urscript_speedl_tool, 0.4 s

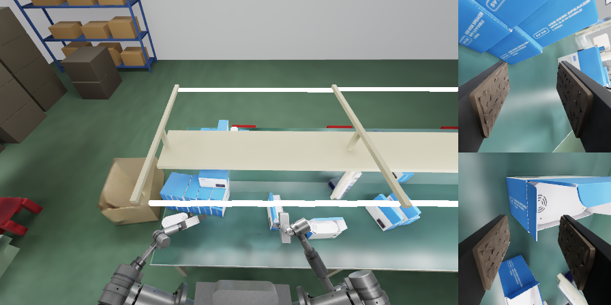R 297 1180 464, 10 87 48, -1 -48 88, 41. L -181 1193 512, 69 49 53, 63 -77 -10, 39. Camera 1364, -1 75 66, 100 1 0

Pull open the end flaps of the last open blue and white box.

speedl(in_tool([0.008, -0.006, 0.105, 0.23, -0.29, -0.06]), a=5) # right
rq_move(123) # right
speedl(in_tool([0.000, 0.000, 0.000, 0.00, 0.00, 0.00]), a=5) # left
rq_move(125) # left
